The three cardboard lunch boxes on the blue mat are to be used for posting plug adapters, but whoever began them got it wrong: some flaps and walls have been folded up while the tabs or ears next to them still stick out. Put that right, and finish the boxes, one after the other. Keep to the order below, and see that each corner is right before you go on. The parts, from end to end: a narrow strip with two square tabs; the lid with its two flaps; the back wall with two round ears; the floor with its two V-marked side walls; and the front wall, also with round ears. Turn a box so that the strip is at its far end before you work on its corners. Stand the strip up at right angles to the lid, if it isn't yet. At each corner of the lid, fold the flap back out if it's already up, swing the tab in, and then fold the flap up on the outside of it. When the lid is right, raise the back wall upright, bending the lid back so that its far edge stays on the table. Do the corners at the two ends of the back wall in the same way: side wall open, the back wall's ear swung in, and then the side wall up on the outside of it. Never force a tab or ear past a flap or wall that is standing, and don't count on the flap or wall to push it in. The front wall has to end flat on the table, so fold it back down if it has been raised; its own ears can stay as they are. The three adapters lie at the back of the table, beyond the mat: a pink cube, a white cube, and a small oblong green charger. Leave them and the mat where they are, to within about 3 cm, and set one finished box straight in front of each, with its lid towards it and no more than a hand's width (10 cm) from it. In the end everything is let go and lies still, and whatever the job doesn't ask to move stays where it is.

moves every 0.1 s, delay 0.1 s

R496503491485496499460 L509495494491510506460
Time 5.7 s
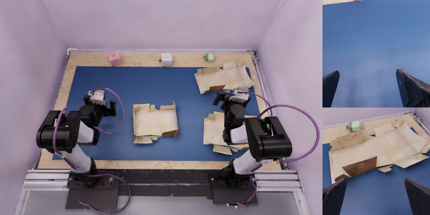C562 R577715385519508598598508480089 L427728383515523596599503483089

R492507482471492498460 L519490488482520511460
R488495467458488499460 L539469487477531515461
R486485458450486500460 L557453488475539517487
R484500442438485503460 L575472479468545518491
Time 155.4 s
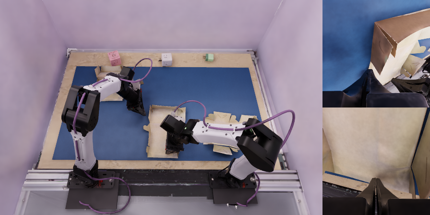C562 R502738320471595513595530495000 L475733366554584494584447505000

R498440511501495504500 L504447496507497503500
R502445517500489505500 L508452484506493509500
R507451542500489507500 L523461461508492512500
R511454564500491510500 L537469444512493512500
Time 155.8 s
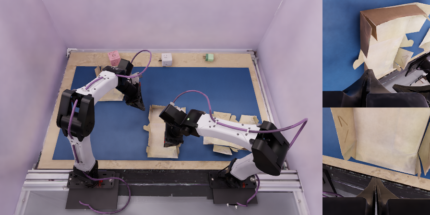C562 R500721325466593515594534498000 L476720366551586500586449504000

R513470580502493512500 L538489431511495510500
R512484585503493513500 L534503436512496507500
R510501573503492512500 L520514459510494505500
R506508567505492513500 L512518476508494504500
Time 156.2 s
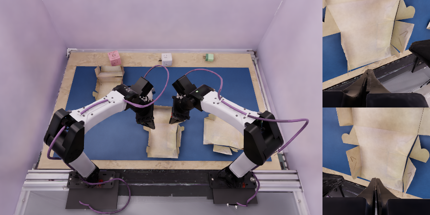C562 R507717351462591516592539496000 L488718338541591502591459496000

R501509547505493512500 L507509498508493501500
R498507532505494511500 L506500508508494499500
R493495520505494510500 L506492513508495497500
R491488512505494509500 L506489512507497497500
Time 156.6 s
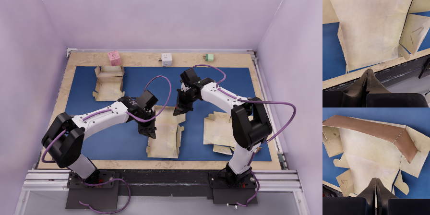C562 R511726364458590515590543496000 L488724333536593505593464500000

R492486508503495507500 L505490510507498497500
R493486506503497507500 L504490508506498497500
R494487506502497506500 L504490507505499497500
R494486506502497506500 L503493504504499498500
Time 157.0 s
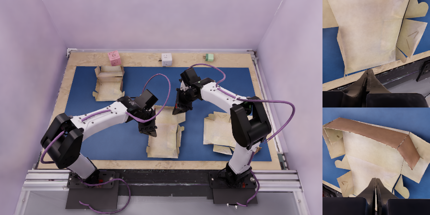C562 R510726365456589515590545499000 L489723335537593508593463500000

R495487506502498505500 L501498502
R496488506502499504500
R497491504502499503500
R498495502
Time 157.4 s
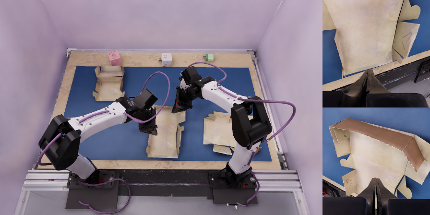C562 R509724366452586515587549501000 L490721336539591512592461499000

R499497501
R500497501
R500498501
R500498501
R500498501
R500498501
R500498501
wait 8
R510493504499498503500 L515500498513495494500
R521489508498496507500 L529501496526489487500
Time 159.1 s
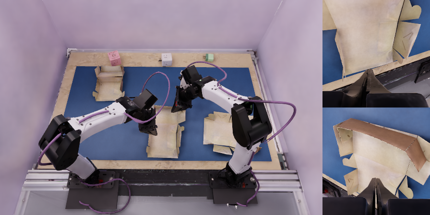C562 R509723366451585516587550502000 L490721336539591513592461500000

R540491522497500510500 L535508492525490486500
R553498531495503511500 L539508499520492485500
R546507523493503509500 L531513515513492488500
R531516513492500507500 L519524518508492493500
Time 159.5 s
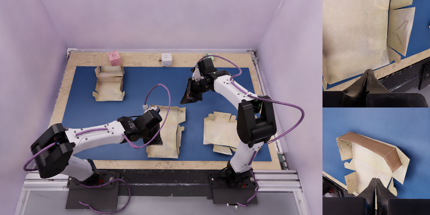C562 R520718375445581520583556500000 L496726327545585526589455493000

R510527500492496505500 L509529512504495497500
R496530494494494504500 L506528509503496498500
R493535492495495504500 L505521508503497498500
R494541490494496503500 L506516508503498498500
